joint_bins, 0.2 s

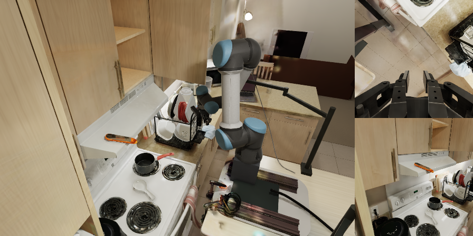R joints -228 -75 141 -163 -104 -96, 321 -244 487, -9 -25 -96, 74 -67 10, 25. Camera 6 1056 1392, 32 -77 -55, -93 -38 0

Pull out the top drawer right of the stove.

147 175 112 103 103 172 75
